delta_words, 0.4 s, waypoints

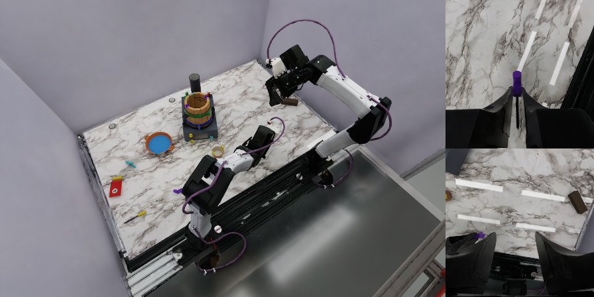R 230 697 699, -40 82 42, 71 -2 71, 68. L 174 847 548, 40 57 72, 83 10 -54, 14. Camera 940, 0 85 53, 100 0 0

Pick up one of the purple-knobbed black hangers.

R left 2 down 15 near 14 cw 2 tipleft 2 close 40 L left 51 up 53 away 5 tipaway 2 cw 1 tipleft 7 close 14
